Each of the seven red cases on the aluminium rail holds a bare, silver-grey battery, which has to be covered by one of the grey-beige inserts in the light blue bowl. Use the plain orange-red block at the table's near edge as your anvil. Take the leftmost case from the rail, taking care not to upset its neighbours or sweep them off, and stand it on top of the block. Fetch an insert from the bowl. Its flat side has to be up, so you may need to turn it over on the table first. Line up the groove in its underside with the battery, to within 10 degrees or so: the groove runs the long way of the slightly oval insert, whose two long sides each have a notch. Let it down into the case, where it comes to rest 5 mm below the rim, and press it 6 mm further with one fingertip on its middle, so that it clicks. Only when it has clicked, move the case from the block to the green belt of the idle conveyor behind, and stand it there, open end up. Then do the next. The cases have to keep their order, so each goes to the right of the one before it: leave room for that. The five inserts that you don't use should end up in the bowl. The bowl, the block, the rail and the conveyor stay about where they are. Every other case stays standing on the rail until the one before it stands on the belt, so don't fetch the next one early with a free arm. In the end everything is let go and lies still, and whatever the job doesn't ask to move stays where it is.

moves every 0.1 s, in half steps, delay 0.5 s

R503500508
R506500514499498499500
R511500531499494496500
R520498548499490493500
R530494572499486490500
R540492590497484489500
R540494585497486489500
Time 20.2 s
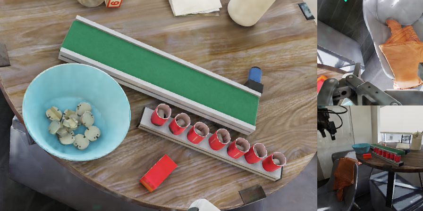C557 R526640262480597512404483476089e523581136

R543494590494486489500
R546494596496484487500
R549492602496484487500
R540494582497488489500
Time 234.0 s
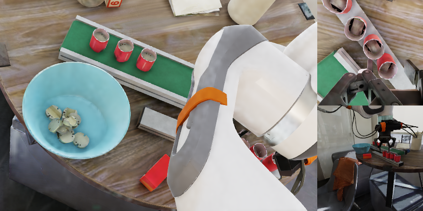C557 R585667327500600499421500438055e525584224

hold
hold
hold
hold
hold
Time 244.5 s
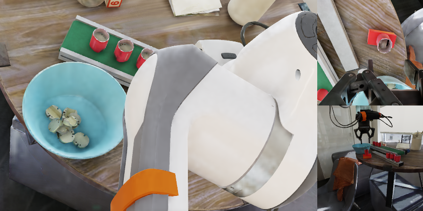C557 R552650313491599506441500419054e520571196

R424512526509550534500
R425516524509550534500
R428518524507550535500
R434520522504546533500
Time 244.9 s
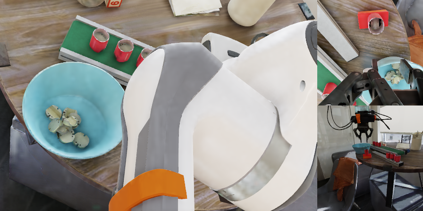C557 R544650317481597514424494435042e519570195

R436520519504542530500
R442522519503536525500
R445524519503530523500
R452524517502524518500
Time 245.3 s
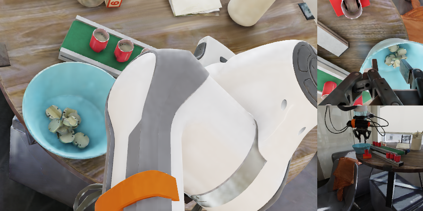C557 R534653322471593522413484453041e519570194

R460526517503520514500
R472522514503516511500
R479522513503512508500
R485520513501510507500
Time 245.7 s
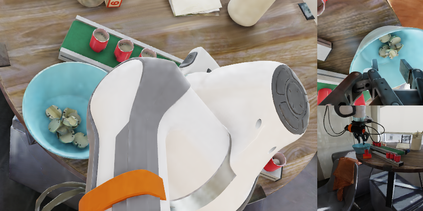C557 R526656325464589527409473467041e518570194

R486520514501510504500
R486520514501508504500
R486520514501508504500
R486520514503508506500
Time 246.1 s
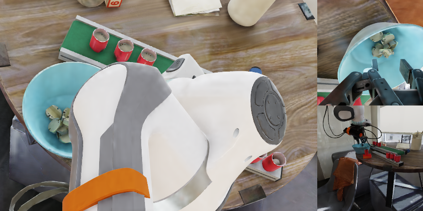C557 R522659326461588529409469471041e518570195

R489518514504508504500
R492514511504508504500
R493510510503506503500
R494506509503506503500
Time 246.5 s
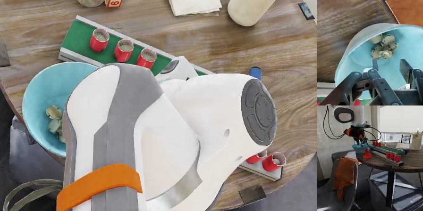C557 R520662326461588529409469472041e518570196

R494504509503506503500
R496504507503506503500
R497504508503506503500
R497504506503506503500
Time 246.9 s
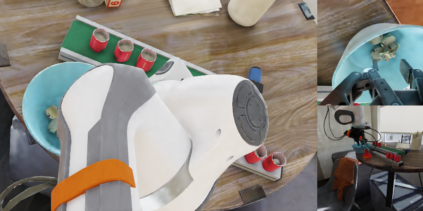C557 R520663327461587529409469473041e517571197

R499504504
hold
hold
hold
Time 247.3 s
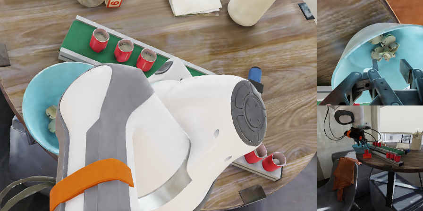C557 R519663328461587530409469473041e517571197

hold
hold
hold
hold
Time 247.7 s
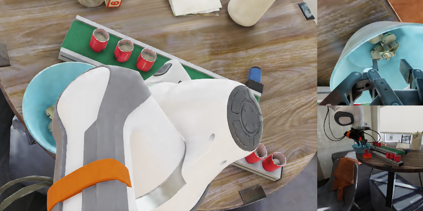C557 R519664328461587531409468475041e517571197

hold
hold
R496504501499500501490
R494510503499500501490
R493514504499500501493
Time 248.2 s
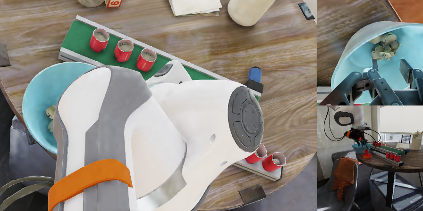C557 R519664328461587532409468475041e517571197

R493518504
R493520507
R493520507
R494514506
R499510504
R500506503
